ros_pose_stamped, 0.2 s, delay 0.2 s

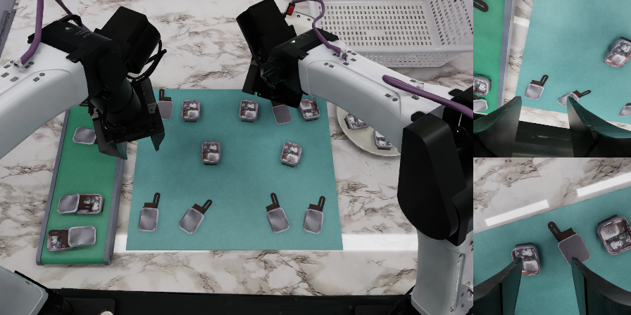R 430 -63 66, 55 -6 -83, -25 -96 -9, 55. L 281 172 116, 15 4 -99, 32 -95 1, 52. Camera 7 3 704, 40 0 -92, 2 -100 1
right_pose: {position: {x: 0.4296, y: -0.0629, z: 0.0665}, orientation: {x: -0.948, y: 0.132, z: -0.290, w: 0.008}}
right_gripper: {position: 0.0553}
left_pose: {position: {x: 0.2809, y: 0.1724, z: 0.1156}, orientation: {x: -0.983, y: -0.164, z: -0.080, w: 0.009}}
left_gripper: {position: 0.0518}

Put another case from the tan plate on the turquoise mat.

right_pose: {position: {x: 0.4414, y: -0.1217, z: 0.0916}, orientation: {x: -0.921, y: 0.168, z: -0.352, w: -0.022}}
right_gripper: {position: 0.0565}
left_pose: {position: {x: 0.2592, y: 0.1261, z: 0.0976}, orientation: {x: -0.980, y: -0.182, z: -0.076, w: 0.019}}
left_gripper: {position: 0.0521}
